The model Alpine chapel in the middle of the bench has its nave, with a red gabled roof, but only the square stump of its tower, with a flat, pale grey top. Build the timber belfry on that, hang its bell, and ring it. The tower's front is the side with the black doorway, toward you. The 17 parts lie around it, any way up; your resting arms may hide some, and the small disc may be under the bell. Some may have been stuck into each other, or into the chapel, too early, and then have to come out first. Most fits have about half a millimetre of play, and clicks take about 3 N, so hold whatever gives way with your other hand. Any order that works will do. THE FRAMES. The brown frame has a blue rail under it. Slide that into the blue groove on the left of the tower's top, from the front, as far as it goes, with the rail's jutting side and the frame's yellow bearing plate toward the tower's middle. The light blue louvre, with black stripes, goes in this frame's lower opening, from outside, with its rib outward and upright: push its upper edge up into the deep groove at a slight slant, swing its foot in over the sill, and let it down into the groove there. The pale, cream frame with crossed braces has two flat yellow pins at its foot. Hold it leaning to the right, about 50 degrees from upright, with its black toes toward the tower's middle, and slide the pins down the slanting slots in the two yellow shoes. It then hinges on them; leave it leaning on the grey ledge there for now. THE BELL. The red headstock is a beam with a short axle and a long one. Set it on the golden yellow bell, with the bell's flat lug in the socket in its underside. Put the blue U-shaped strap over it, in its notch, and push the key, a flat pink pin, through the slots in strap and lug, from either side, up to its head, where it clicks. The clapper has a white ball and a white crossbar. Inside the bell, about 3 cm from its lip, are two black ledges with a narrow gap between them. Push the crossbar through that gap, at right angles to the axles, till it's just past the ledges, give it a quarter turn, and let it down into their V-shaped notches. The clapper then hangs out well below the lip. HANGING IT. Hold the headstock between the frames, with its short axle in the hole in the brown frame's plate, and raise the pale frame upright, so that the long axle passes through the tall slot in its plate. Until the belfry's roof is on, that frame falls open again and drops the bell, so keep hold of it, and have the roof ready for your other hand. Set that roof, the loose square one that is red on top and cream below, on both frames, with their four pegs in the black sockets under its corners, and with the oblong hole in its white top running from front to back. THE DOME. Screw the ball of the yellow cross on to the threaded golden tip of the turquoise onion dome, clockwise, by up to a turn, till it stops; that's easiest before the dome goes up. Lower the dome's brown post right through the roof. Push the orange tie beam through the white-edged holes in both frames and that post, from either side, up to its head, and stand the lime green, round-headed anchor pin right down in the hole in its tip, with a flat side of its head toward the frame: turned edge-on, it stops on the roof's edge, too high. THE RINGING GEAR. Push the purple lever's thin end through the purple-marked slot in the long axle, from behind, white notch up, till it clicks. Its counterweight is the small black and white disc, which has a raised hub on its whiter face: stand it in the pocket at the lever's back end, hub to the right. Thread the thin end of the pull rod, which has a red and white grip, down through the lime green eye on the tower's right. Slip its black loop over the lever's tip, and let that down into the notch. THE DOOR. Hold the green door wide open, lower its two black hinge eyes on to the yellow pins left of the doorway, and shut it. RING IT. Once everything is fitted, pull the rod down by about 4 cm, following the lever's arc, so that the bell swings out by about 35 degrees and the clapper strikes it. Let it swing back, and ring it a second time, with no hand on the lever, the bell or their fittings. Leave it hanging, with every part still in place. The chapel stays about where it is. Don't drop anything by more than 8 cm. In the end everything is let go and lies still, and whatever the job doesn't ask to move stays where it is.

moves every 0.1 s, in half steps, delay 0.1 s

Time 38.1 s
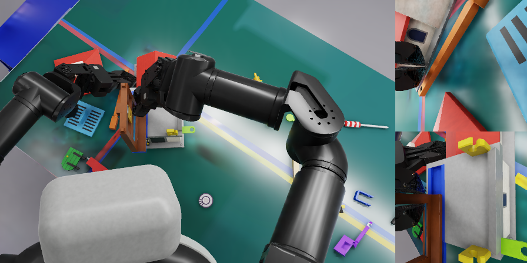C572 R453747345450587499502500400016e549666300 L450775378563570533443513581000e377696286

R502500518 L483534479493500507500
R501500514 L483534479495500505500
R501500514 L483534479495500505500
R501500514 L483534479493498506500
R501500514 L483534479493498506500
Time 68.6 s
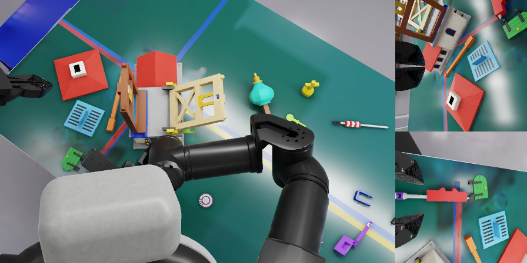C572 R439763300461587529558498582049e544687292 L402730354561573531442514580000e339657258

R493512497
R493512497500502502500
R491512496
R493514495500502502500
R496510499
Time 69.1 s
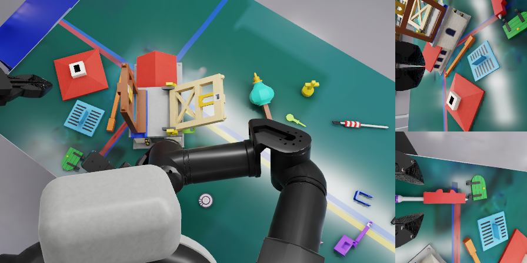C572 R438766300460586531559499581049e544689291 L402730354561573531442514580000e339657258

R499506496
hold
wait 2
R493516504
R489528508500502498500
R491526506
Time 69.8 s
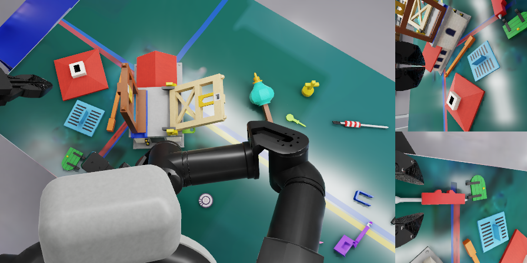C572 R436769300461587531560498580049e542690290 L402730354561573531442514580000e339657258

R491520504
R493518504
R493518504
R495516503
R495512503
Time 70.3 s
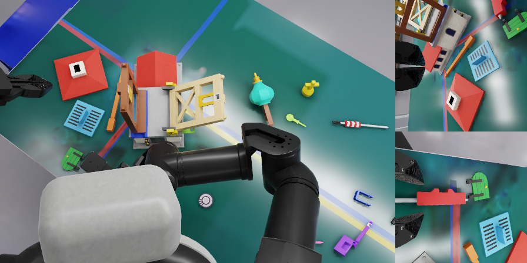C572 R435773302461587531560498580049e540692289 L402730354561573531442514580000e339657258

R495512503e494514491
R493512504e494516489
R492510502
R496504501
hold
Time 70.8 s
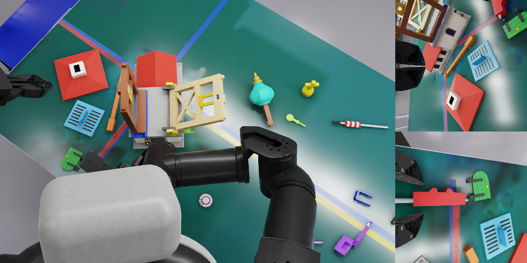C572 R434775302461587531560498580049e539694288 L402730354561573531442514580000e339657258

hold
hold
R498500500498500500460
R498500500498500500460
R500500502500500500460
R500500500500500500477
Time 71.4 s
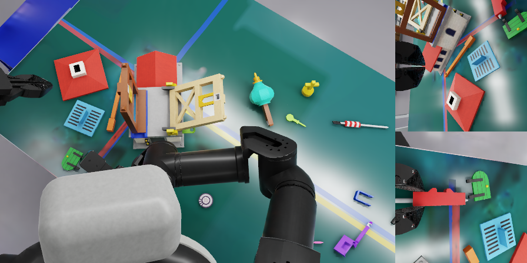C572 R434775302461587530560499580024e539694289 L402730354561573531442514580000e339657258

R500500500500500500477
R500500500500500500477
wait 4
R500470500496500503490 L504482477504514507537
R500440500495500503490 L507466454509528513537
R495420507486500513490 L509452443513534514532
R493420506478502523490 L506456440511534516514
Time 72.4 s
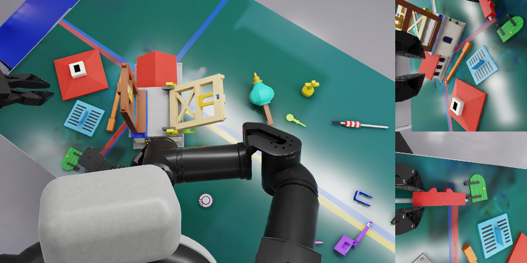C572 R433766300457587524559507580024e542691289 L404725347561575526455506589033e338651255

R500424510474504524490e550484494 L506458438511534516500
R497424507474502524490e544488493 L508456439511536516500
R495422507474502524490 L506456438511536516500
R497424505474502524490 L508454439511534514500
R498422509474504524490 L504456440511534516500
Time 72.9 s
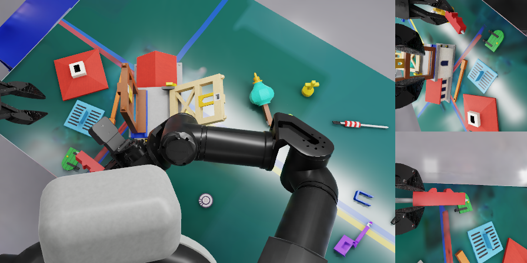C572 R432746300438579502555542573024e552686289 L407713330556581514488492599037e338634247

R497424507472504524490 L507456442511534516500
R498426509472502524490 L507454442511536516500
R500428510474502522490 L509452443513536516500
R500426510474504522490e515502491 L510450447513534516500
R498426509474504524490e512506489 L512450447511534516500
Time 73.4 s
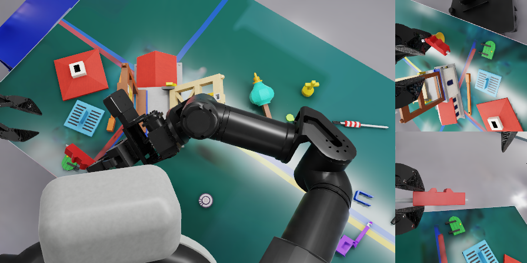C572 R431729300425564486545566560024e558683289 L409702317549587506518483597037e340623240

R497426507472504524490 L517446454513536516500
R499428506472504522490 L522444459513536516500
R500428508472504522490 L529440472513534516500
R500428508472502524490 L535438481513536516500
R499436506476502521490 L543458491513534514500
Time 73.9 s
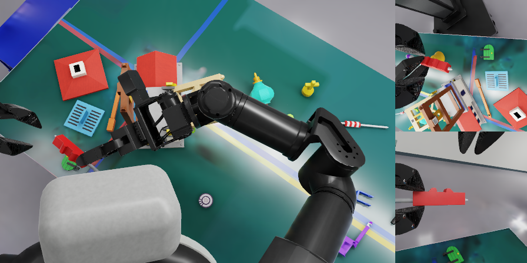C572 R430710300413541473529587539024e560683287 L415688308538592502549478584037e342617237

R499446506479502517490 L544480497510528510500
R500456502482502514490e498512492 L540490496508524509500
R501476504489502508490e498512492 L524494497505514505500
R498480502491502508490 L510498498
R498476502491500508490
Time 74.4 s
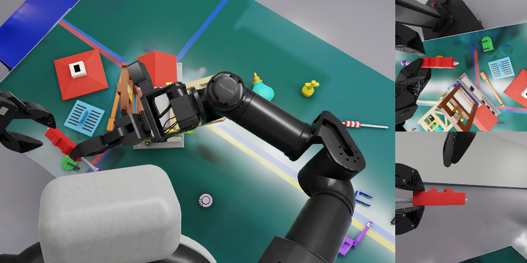C572 R430700300409528470520594527024e560684286 L422685307533594502563477574037e342618244

R498476502491500508490
R498482502493502506490
R498484500493502506490
R500486500495500505490
R500486502495500505490
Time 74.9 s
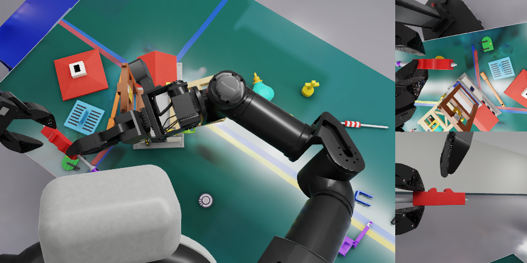C572 R430695300407521468515597520024e560685286 L422685307533594502563477574037e342618244

R501486504495500503490
R500486500495500503490
R500492500 Le504490497
Le504490497
hold
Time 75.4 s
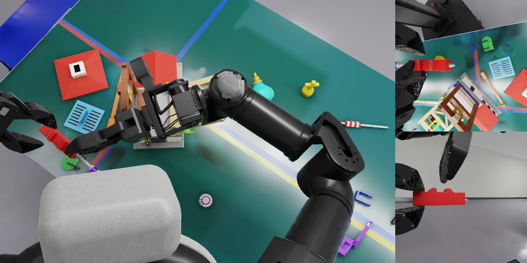C572 R430693300407519468513598518024e560685286 L422685307533595502563477574037e342617244

hold
hold
L504516499
L510528498498500500500
L511532494
L507518494
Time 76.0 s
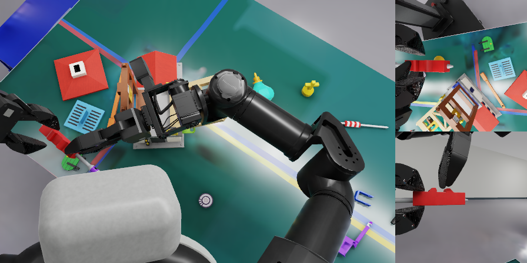C572 R430693300407518468513598518024e560685286 L423689307533595501563478574037e342617245

L507514496
L508514498
L508516498
L506512499
L506512499
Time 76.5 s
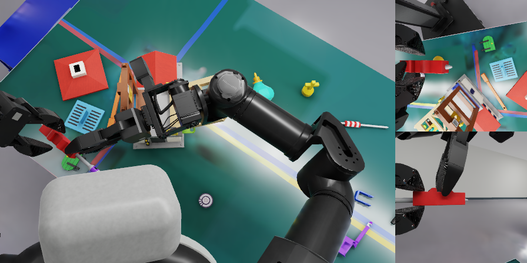C572 R430693300407518468513598518024e560685286 L424693307532595501563478574037e343617247

L506512499
L505512497
L504508497
L504504499
hold
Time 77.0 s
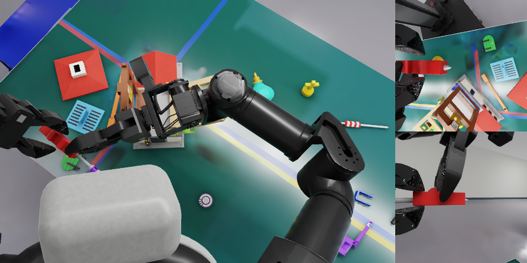C572 R430693300407518468513598518024e560685286 L425695307532595501563478574037e343617248

hold
hold
hold
L502500500500500500464
L500500500498500500464
